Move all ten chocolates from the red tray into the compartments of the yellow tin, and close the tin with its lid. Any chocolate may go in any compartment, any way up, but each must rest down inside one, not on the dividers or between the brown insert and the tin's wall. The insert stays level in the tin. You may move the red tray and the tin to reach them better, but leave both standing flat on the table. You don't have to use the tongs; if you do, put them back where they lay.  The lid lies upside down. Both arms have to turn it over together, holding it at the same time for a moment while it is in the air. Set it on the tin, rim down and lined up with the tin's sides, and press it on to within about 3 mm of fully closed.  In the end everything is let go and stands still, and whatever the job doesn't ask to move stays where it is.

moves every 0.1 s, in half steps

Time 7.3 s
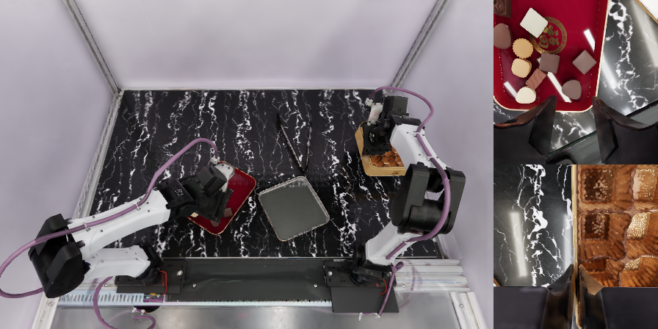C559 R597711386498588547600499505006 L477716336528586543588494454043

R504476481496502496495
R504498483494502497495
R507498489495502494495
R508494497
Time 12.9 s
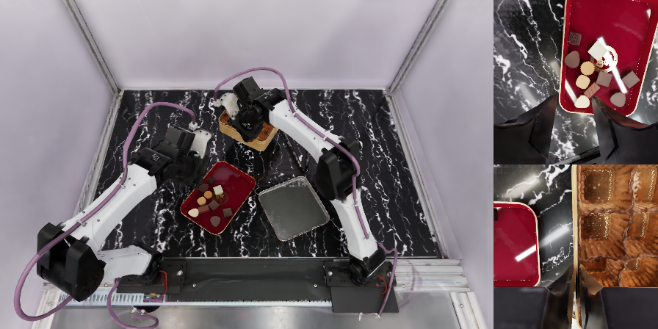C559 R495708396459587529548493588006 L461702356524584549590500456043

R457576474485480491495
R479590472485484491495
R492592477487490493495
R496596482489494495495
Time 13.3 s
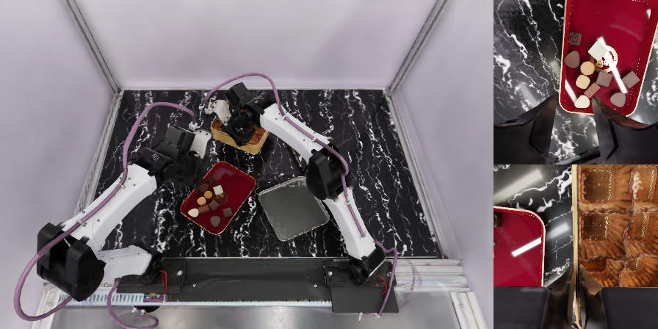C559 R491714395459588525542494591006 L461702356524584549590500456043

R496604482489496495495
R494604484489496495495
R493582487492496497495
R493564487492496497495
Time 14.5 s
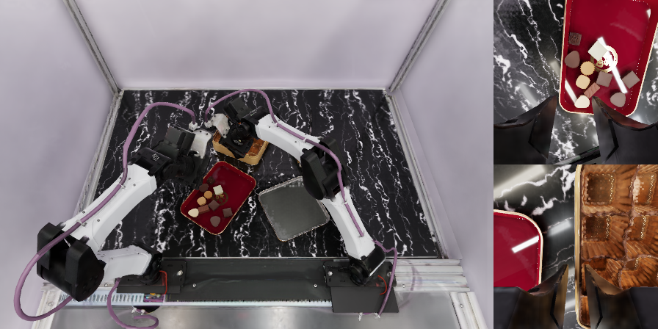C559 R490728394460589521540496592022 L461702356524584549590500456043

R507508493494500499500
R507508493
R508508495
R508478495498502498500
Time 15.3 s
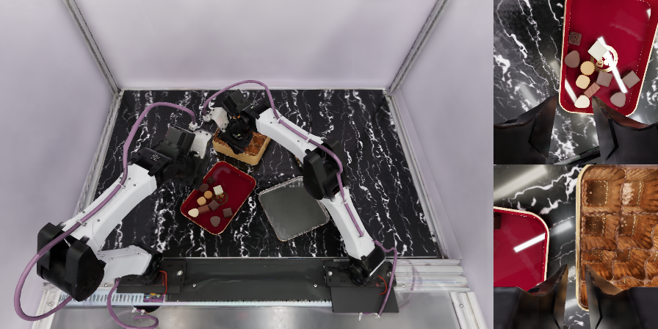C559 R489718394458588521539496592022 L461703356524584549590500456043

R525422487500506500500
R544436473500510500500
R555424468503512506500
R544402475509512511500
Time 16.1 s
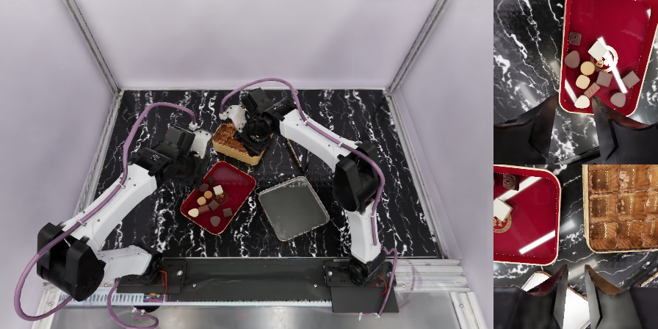C559 R504705382457587525546497589022 L461703356524584549590500456043

R543410508533524529500 L504504500500504500500
R547416505533524531500 L506508501500508500500
R565424491531528529500 L508510503500510502500
R552422501529524525500 L508508503500510502500
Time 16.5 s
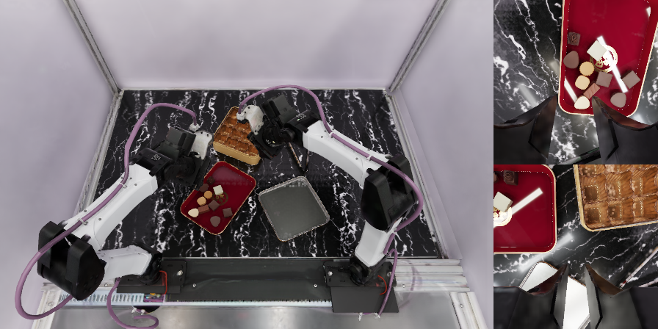C559 R512700378452580536553494584022 L461704356524584548589500454043

R551416505533526529500 L513514507502518504500
R555424502533526529500 L517520508502524504500
R573442488529528527500 L521528510500530504500
R581434488531530529500 L527530511501534506500
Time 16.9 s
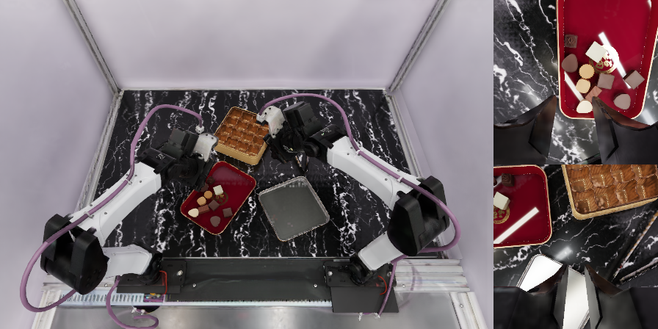C559 R522695374448571547561492579022 L463708357526585545585502447043

R579426490533530531500 L531530513503538506500
R577430488533530531500 L533530513503540506500
R577434486531530529500 L533530513502542504491
R579440484531530529500 L533530513502542504491
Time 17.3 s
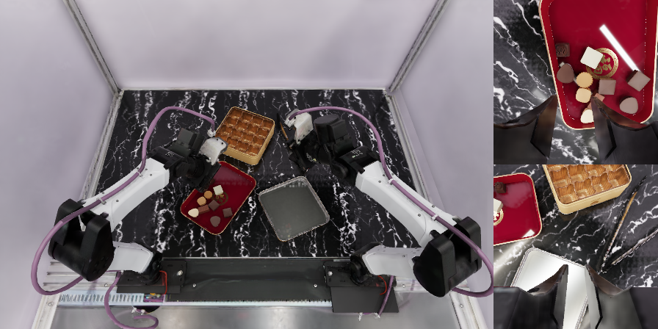C559 R534689369447559561571491570022 L466713359530587539575504434038

R579442484529530527500 L533530513502542504494
R581444482529528529500 L535530512502542504500
R578444478527526529500 L537530510502542504500
R576448474527524527500 L537528510502542504500
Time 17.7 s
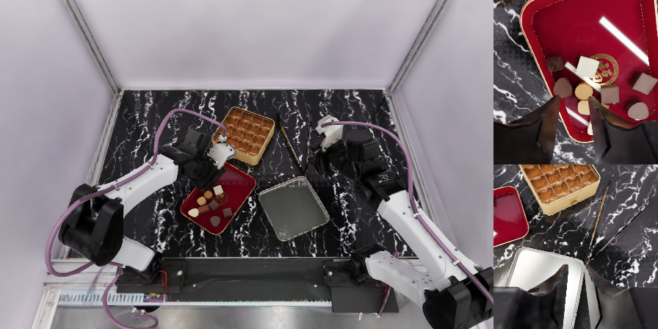C559 R548684364451546574581492558022 L470719361534588533562505422034

R570450475525522528500 L535524510504540504506
R558454476523518524500 L533518513504538502506
R550462481518516522500 L531510513506532499500
R539468484516512518500 L529504513504528500500
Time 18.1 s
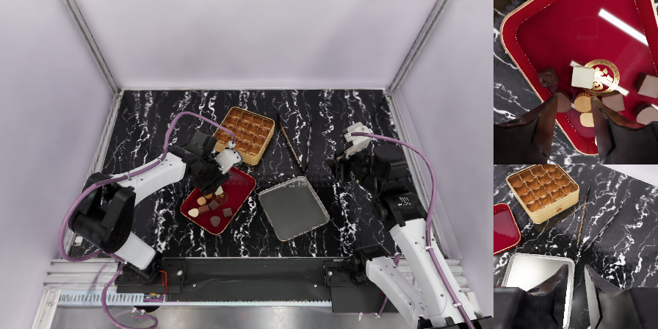C559 R558679360456533583587495548022 L472725361536590527550506414040

R527476487512508515500 L527496511506524497500
R521480488509506513500 L525494511504520498500
R517484490509504511500 L526488513506518497500
R517486490507506509500 L526488513506516497500
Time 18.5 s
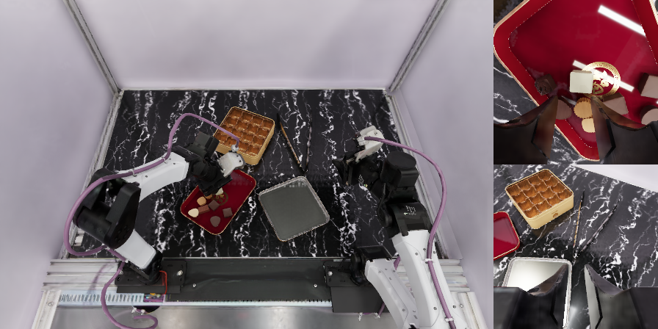C559 R562677358457528586589497545022 L473727361536590524544506410040

R517486490507506509500 L526486513506514495500
R515486490507506509500 L526484515506514495500
R513490493505504508500 L526482515506512495500
R508498497503504506500 L524482514504510496500
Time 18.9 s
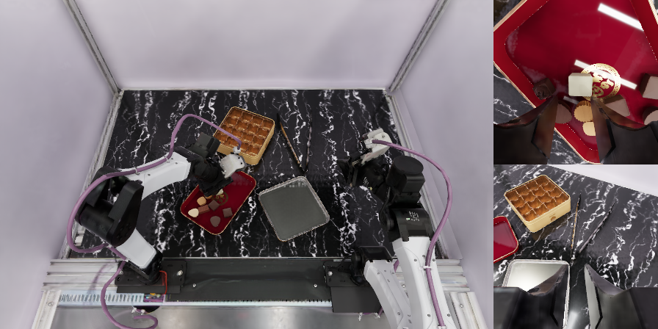C559 R564675357458525587590498544022 L474729361536590522541506409040

R504504502498502504500 L524478516506508495500
R502504502 L522476516505508493500
R502502502 L522476516505506493500
R504502502 L522476514505506493500
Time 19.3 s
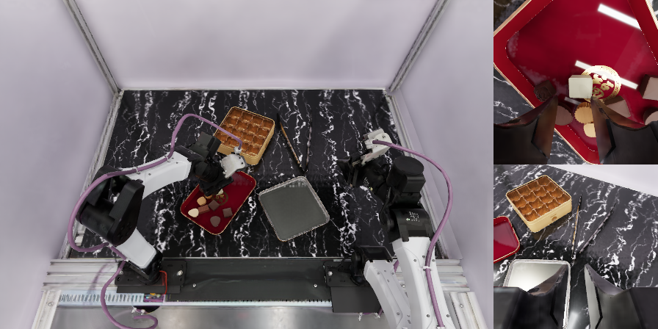C559 R564675357457525587590498544022 L475728362537590523539507408040

R504500502 L519478512504504496500
R504500502 L511488505
R504500502 L504496498
R504500502 L497504494
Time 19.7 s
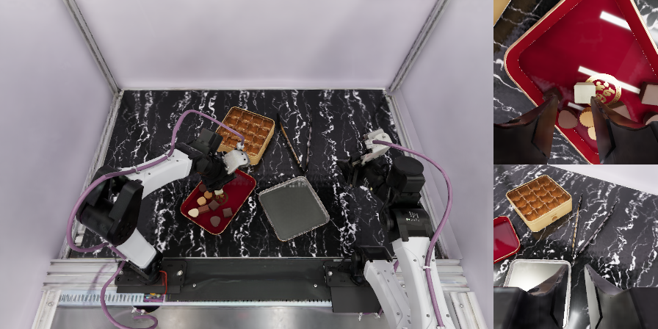C559 R564676357458525587590499544022 L477725364540588524538508408040

R504498502 L495506492
R504494502 L495506492
R504494502 L495504494
R502494502 L496502496
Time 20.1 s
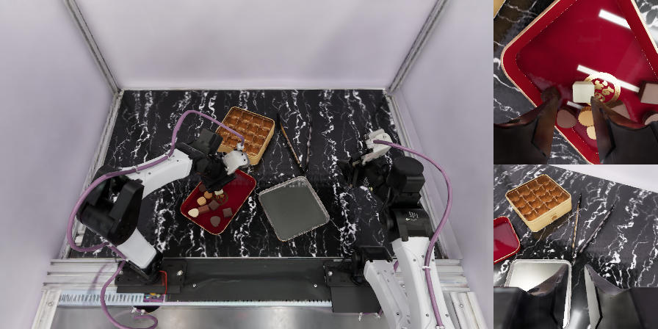C559 R564676357458525587590500543022 L477726364539589523538508408040

R502494502 L498502498
R500496502
R500496502
R500496502
hold
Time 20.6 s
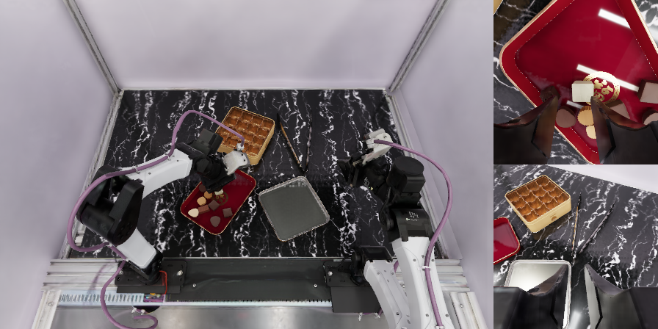C559 R564676357458525587590500543022 L477726363539589523538507408040

hold
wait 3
L501512492496502502500
L505524485492504505500
L502534482490504505500
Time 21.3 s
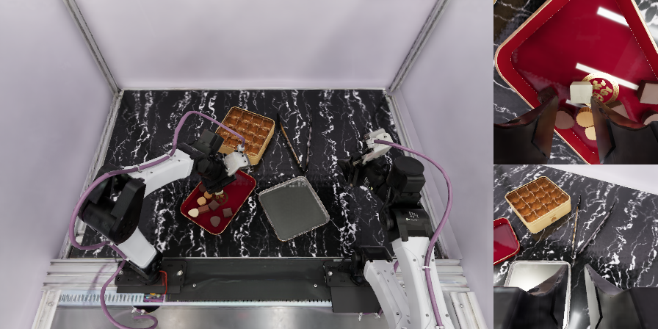C559 R564676357458524588590500543022 L477728363538590521537506407040

L498538482489504507500
L494536484489502507500
L492538485489502507500
L493528489492500505500
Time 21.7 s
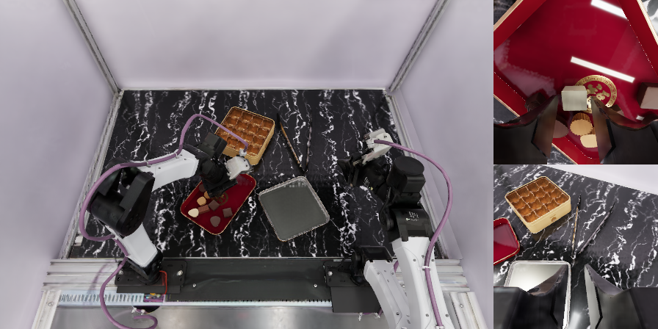C559 R564676357458524588590500543022 L477733361535592515536502407040

L495516492
L495506494
L498504496
L498504496
L498504496
L498504496498500500494
L498504496498500500494
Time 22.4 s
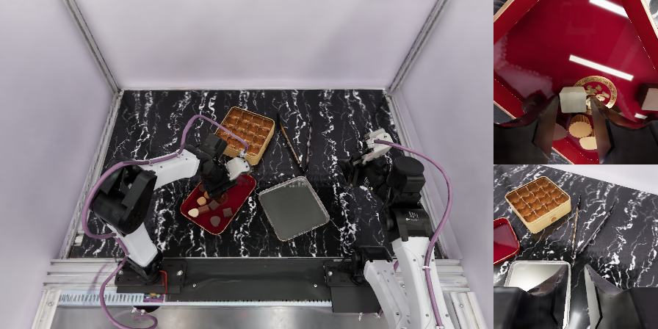C559 R564676357458524588590500543022 L476734361535593515536501407037

L498504496498500500488
L498504496498500500488
L498504496498500500488
L498504496500500500488
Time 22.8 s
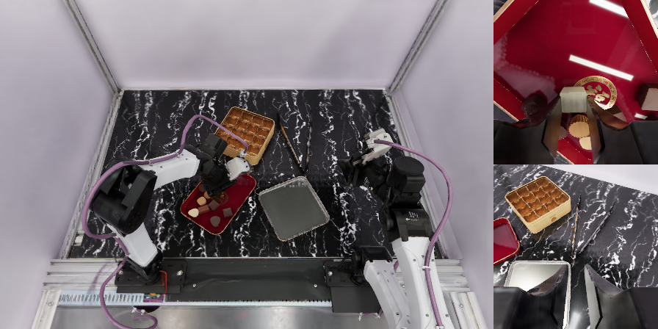C559 R564676357458524588590500543022 L476734361535593515536501407028

L498504496500500500494
L498504496498500500494
L498478498502500500494
L500454500504500498504
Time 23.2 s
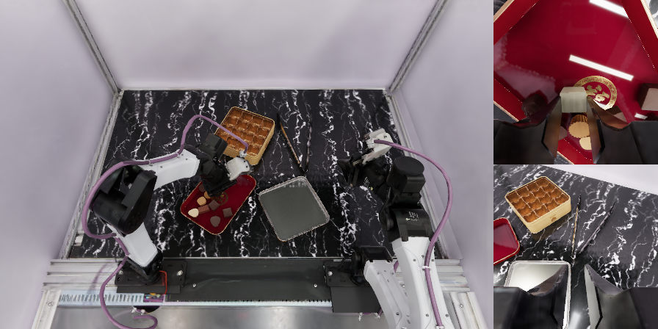C559 R564676357458524588590500543022 L476734360535593515536501407028

L501420512504492498500
L505386526506482495500
L514374555506468495500
L516380573506454495500
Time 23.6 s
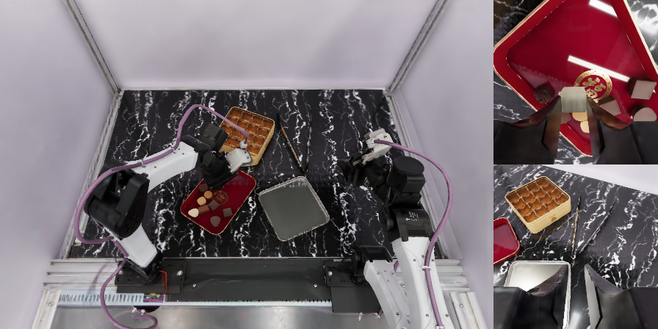C559 R564676357458524588590500543022 L479722364536592517541501409028

L510406579502446498500
L500436582498442500500
L491466565496452504500
L491476571498452504500
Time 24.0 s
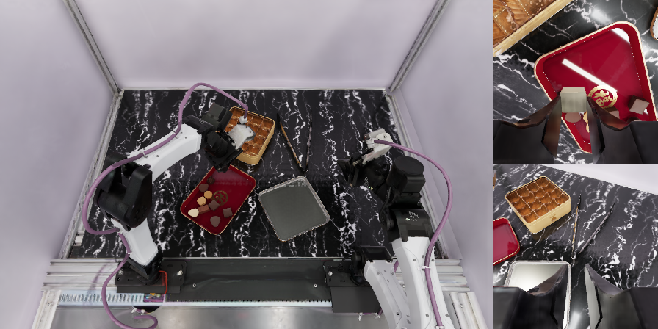C559 R564676357458524588590500543022 L481715374533591523558499419028

L496476583502452502500
L501474586506456499500
L502476598508454499500
L502478596508452499500
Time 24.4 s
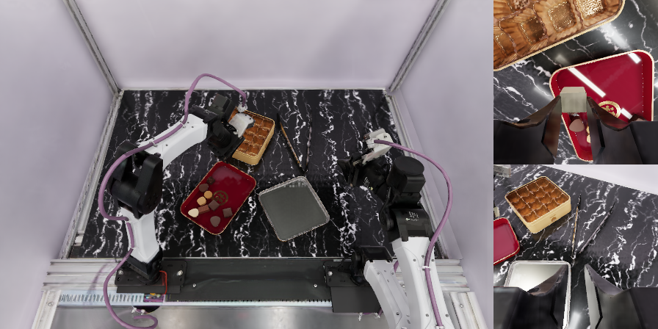C559 R564676357458524588590500543022 L483715384529592527571498430028

L504476596508454499500
L501482588508456499500
L496484575508460501500
L495484567508464501500
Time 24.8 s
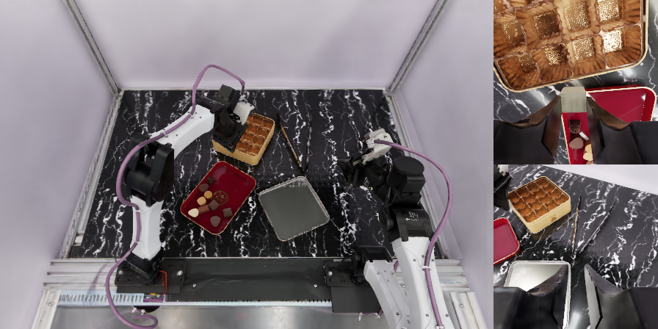C559 R564676357458524588590500543022 L486717394525592531581498442028

L492482559508468501500
L491478553508472501500
L488476543508476501500
L488476541510478501500
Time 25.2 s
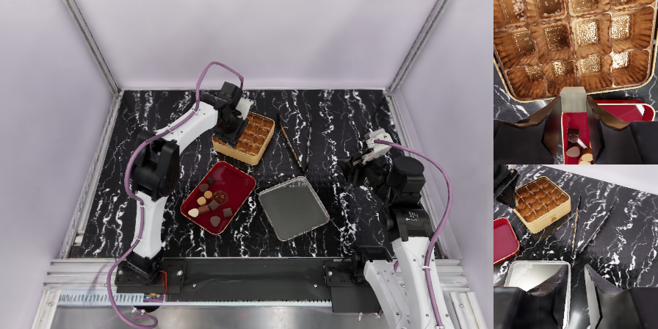C559 R564676357458524588590500543022 L487718399523592533586497448028

L488478539510480501500
L490480543510480501500
L491480547510480501500
L491478547510480501500
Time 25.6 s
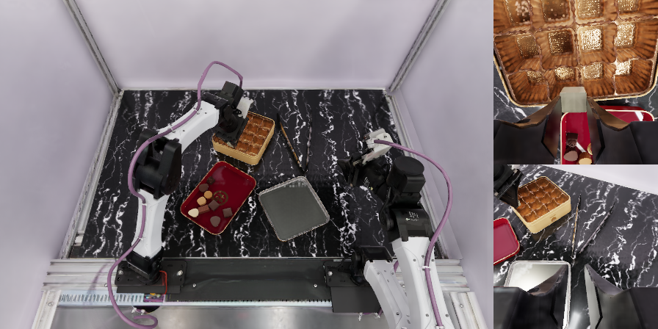C559 R564676357458524588590500543022 L487719401521592534588497452028

L488476539510482501500
L487472533510486501500
L487472527510488501500
L487472527510488503500
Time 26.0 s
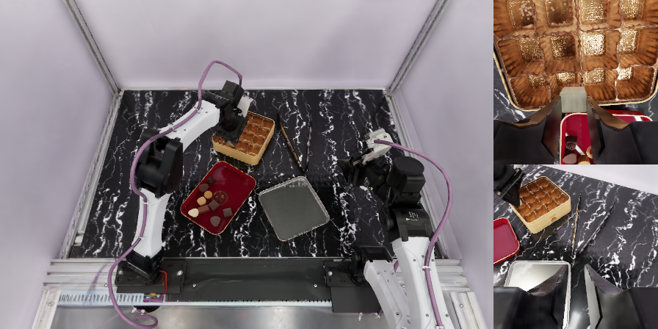C559 R564676357458524588590500543022 L487720402521592534589497454028

L487472527510488503500
L487470527510488501500
L491474525508490501500
L492484517506494501500
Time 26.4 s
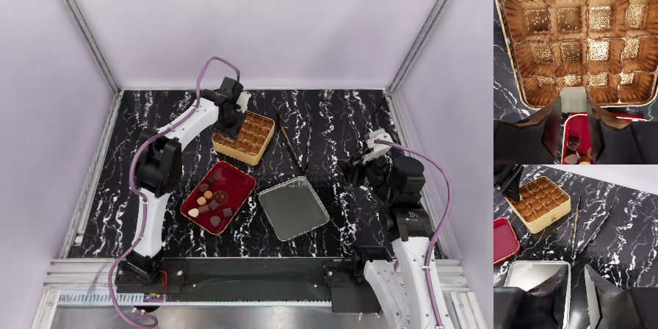C559 R564676357458524588590500543022 L486716405519590539590499457028

L495494507
hold
L502504496
L502504496
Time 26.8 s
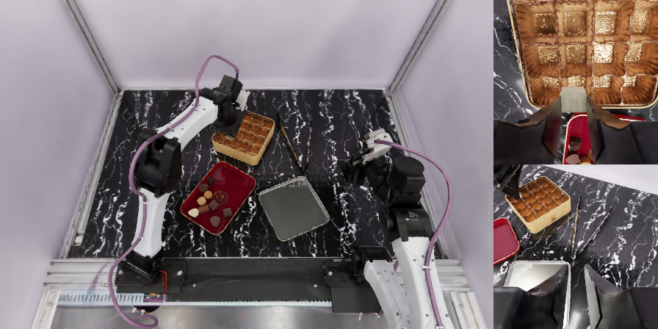C559 R564676357458524588590500543022 L485716406518590540591500459028

L502504496
L502504496
L502504496
L502504496
L502504496
L502504496
L502504496
L500504496
L500504498
L500504498
L500504496
L500504496
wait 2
L502496502
L502496502
L499514492494500503500
L498532480490502505500
L498542480488500505500
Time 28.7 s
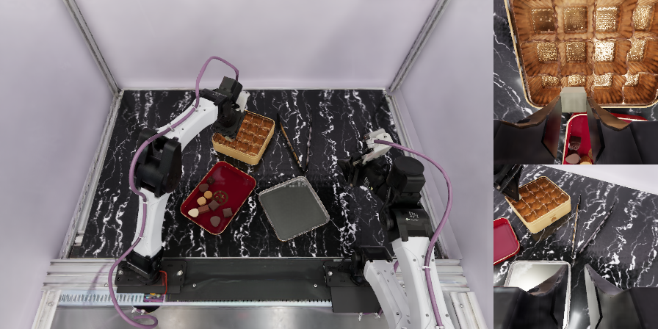C559 R564676357458524588590500543022 L485718405517591538591500459028

L496550480486500505500
L499546488488500505500
L499542490490500505500
L502522500494500503500
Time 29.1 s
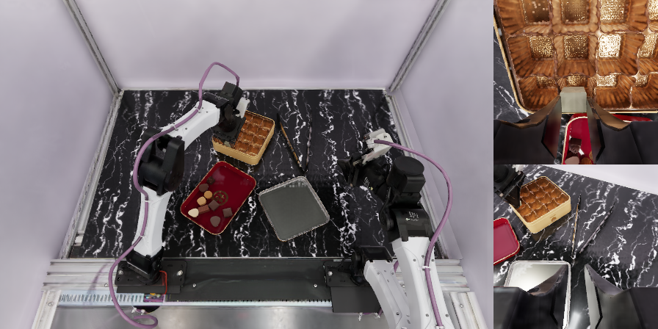C559 R564676357458524588590500543022 L484723403515593534591500459028

L505504508500500500500
L507498509
L507496509
L507496509
L507496509
L507496509502500500514
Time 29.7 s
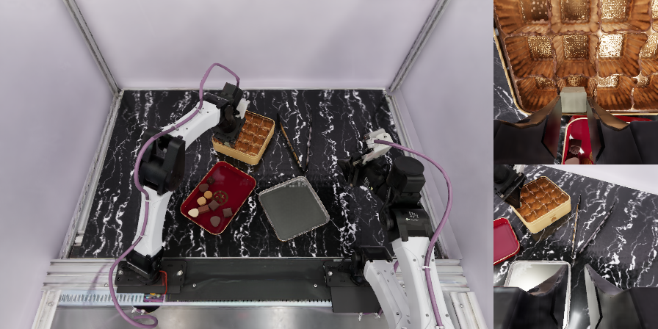C559 R564676357458524588590500543022 L484724403515593534591501459028

L505496508502500500505
L505496506
L502496502500500500495
L502496502
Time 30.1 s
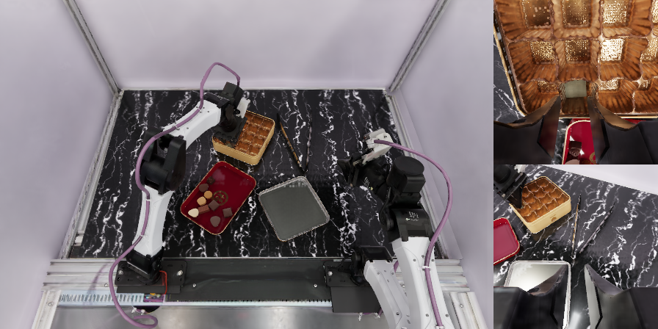C559 R564676357458524588590500543022 L484724404515593534591501459033

hold
L502498498
L502468498504500498500
L502438500506500495500
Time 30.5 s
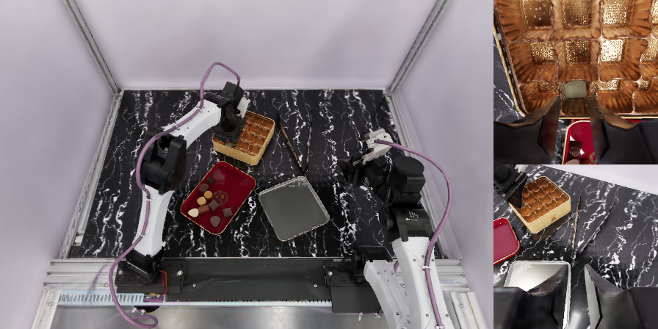C559 R564676357458524588590500543022 L484723404515593534591501459033

L500406480509500493500
L496380462513502493500
L493402430511502491500
L491434408509504491500
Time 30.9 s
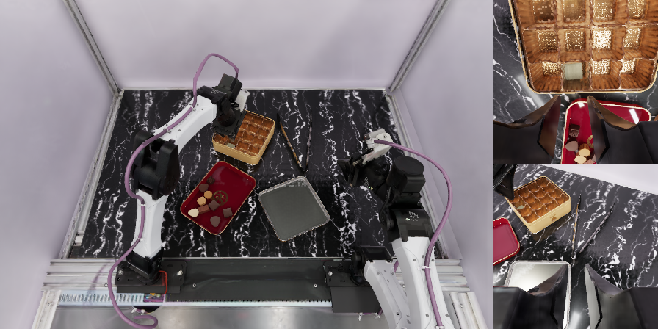C559 R564676357458524588590500543022 L484711400517591538591500458033

L487482397503504494500
L492510404503504494500
L497516414505502491500
L500508420509502489500
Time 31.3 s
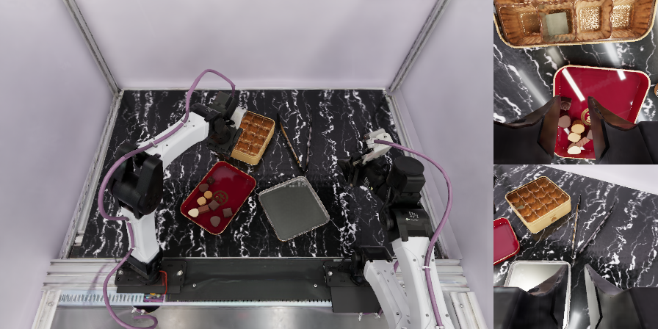C559 R564676357458524588590500543022 L481713383518592534589500455033

L500496422513502487500
L500494422515502486500
L498498424513500487500
L498502420511500489500
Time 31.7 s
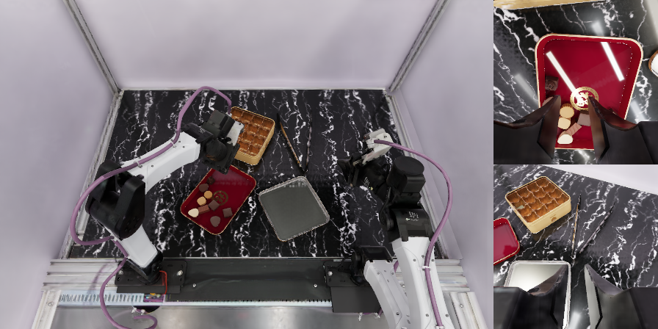C559 R564676357458524588590500543022 L480713369522590537588498453033

L498508420511500489500
L496510418509500489500
L492514418509500491500
L490518421509498491500
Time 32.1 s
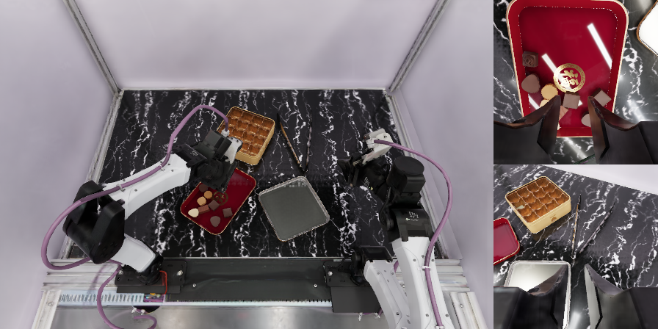C559 R564676357458524588590500543022 L480714355527589537586495449033

L488522423509498493500
L489532431509496493511
L490534445510496495511
L490536459508494495509
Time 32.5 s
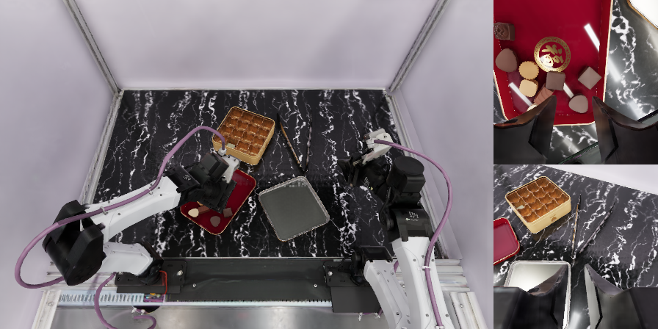C559 R564676357458524588590500543022 L479718342530588538585494447043

L491532471508494495500
L492526481508494495500
L492524485508494495500
L495522488508494495500
